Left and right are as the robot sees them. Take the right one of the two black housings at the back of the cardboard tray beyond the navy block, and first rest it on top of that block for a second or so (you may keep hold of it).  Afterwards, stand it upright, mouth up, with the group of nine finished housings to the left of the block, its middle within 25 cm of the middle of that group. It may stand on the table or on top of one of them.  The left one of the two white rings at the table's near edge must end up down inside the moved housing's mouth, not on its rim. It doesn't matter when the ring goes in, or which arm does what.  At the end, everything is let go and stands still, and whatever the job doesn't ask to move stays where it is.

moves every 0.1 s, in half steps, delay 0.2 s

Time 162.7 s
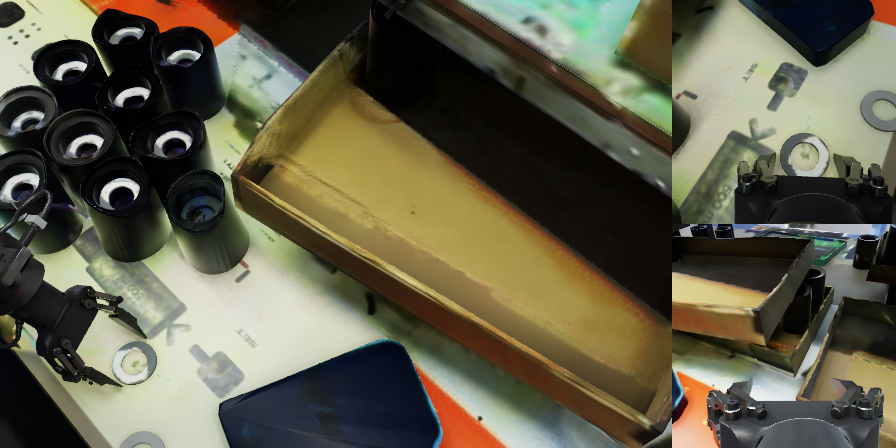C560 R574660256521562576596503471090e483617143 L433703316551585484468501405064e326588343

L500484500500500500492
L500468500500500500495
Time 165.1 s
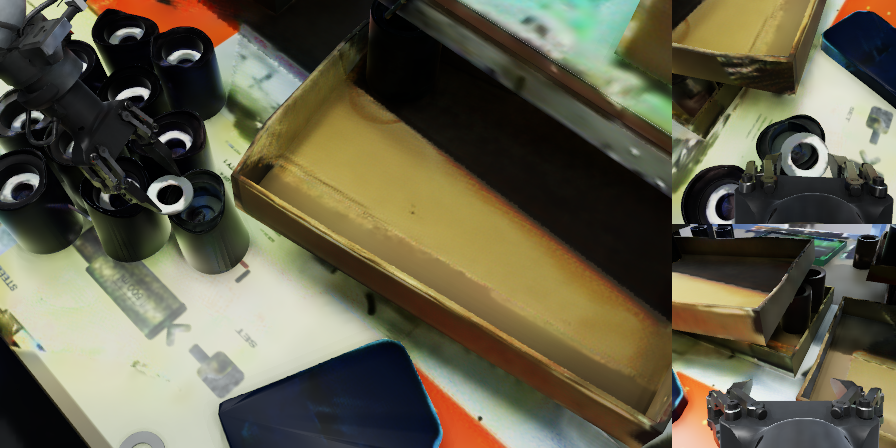C560 R574660256521562576596503471090e483617143 L447668359551584483467501406054e330581348

hold
hold
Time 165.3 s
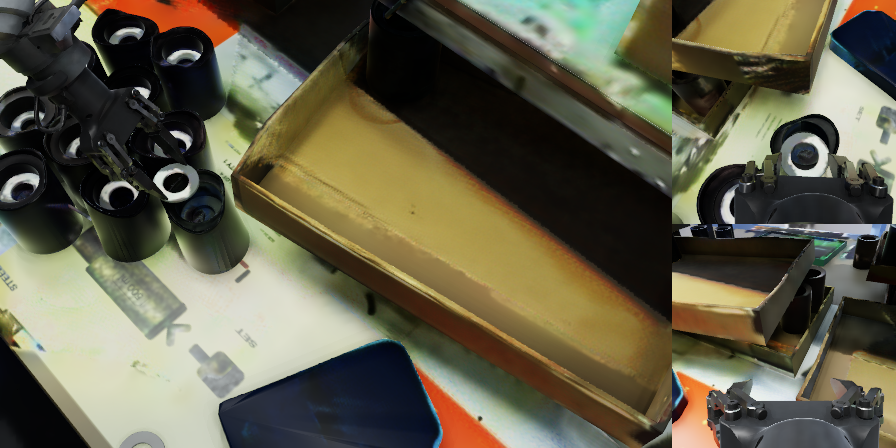C560 R574660256521562576596503471090e483617143 L448668362551584483467501406054e331581349

hold
L521508488
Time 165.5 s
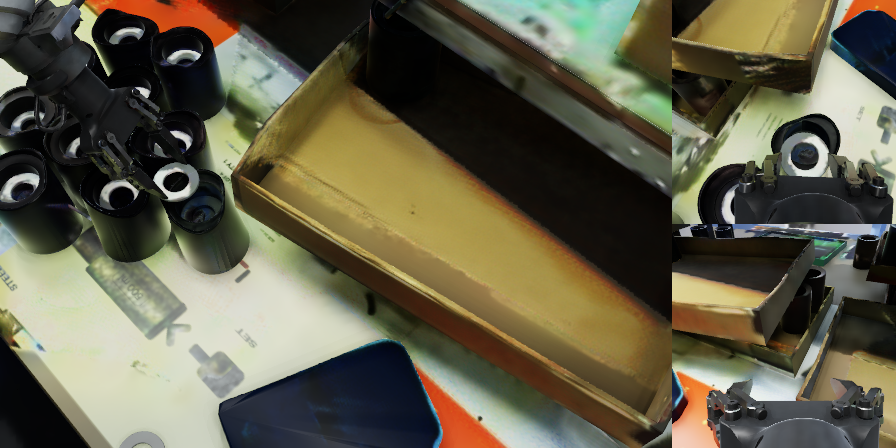C560 R574660256521562576596503471090e483617143 L448668362551584483467501406054e331581349

L544516478
L534526478
L513532490
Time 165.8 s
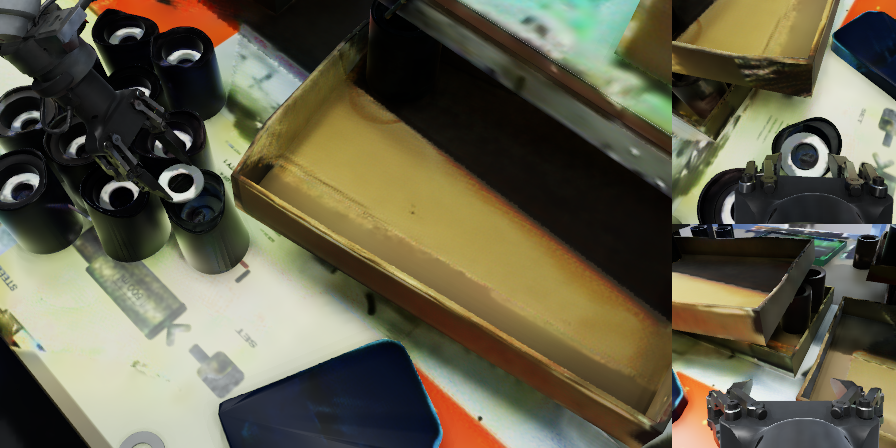C560 R574660256521562576596503471090e483617143 L451669361551584483467501406054e333582350

L500524500
L499510498
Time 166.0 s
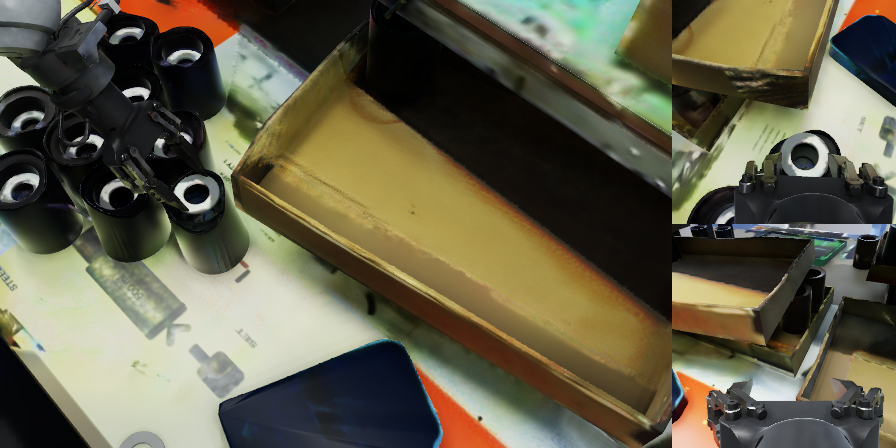C560 R574660256521562576596503471090e483617143 L455671359551584483467501406054e336584351

hold
hold
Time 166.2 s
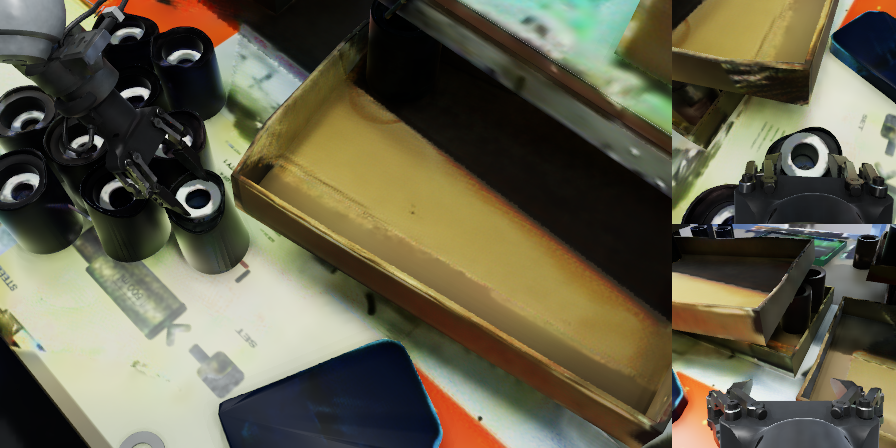C560 R574660256521562576596503471090e483617143 L455673359551584483467501406054e336585351

L500500500501498502514
L500498500501498502511
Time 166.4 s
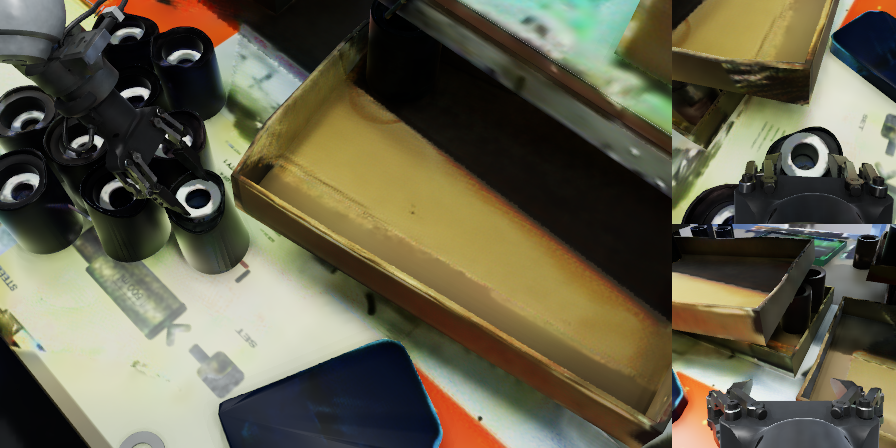C560 R574660256521562576596503471090e483617143 L455673359551584483467501406054e336585351

L499478498500500500515
L496460501500500500508
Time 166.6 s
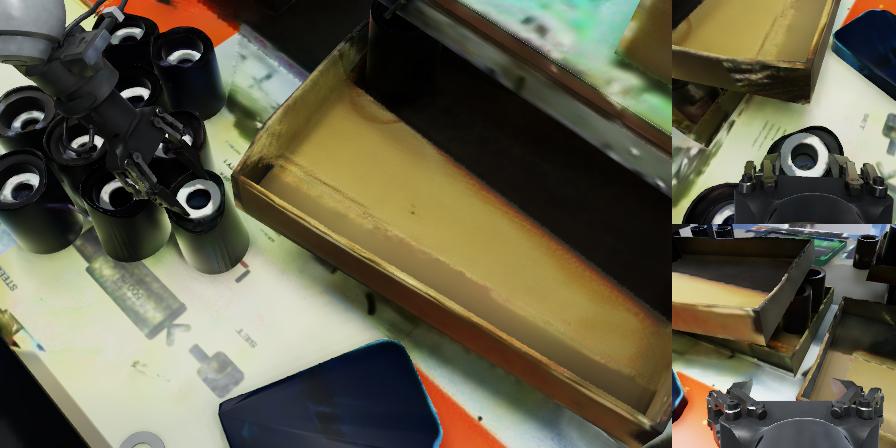C560 R574660256521562576596503471090e483617143 L455673359550585484468501405060e336585351

L482444509500500500514
L469438512500500500510
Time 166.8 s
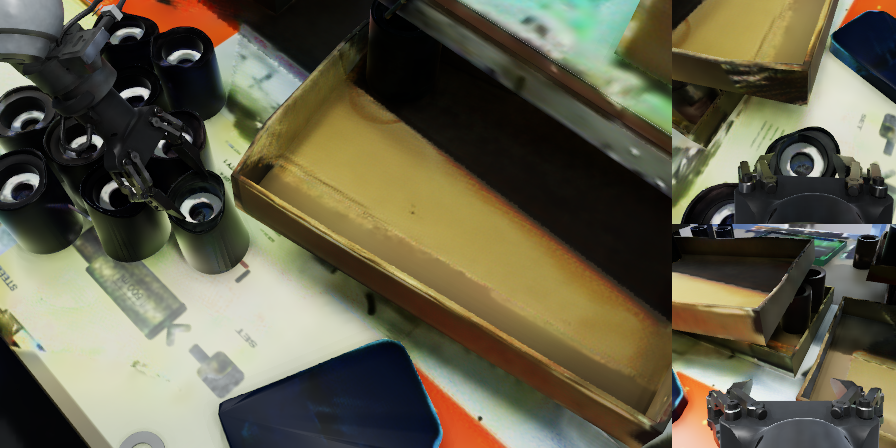C560 R574660256521562576596503471090e483617143 L454671359550585483467501405068e335584351

L468444515502498499512
L475454510502500499507
